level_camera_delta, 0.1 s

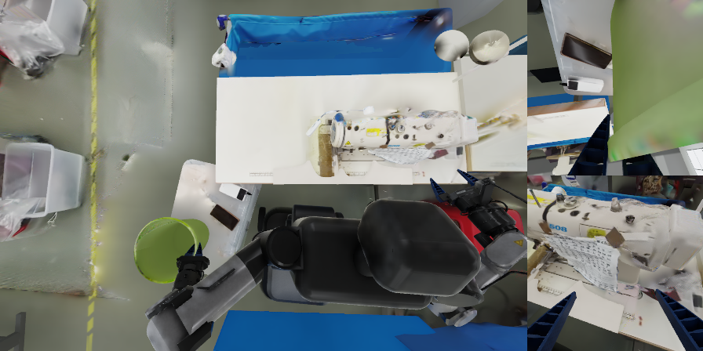R 646 876 45, -24 59 77, 95 -1 31, 101. L -334 959 -241, -8 84 53, -99 -11 3, 12. Camera 1113, -5 100 6, 100 5 0

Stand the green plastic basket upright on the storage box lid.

L500503499500500500488
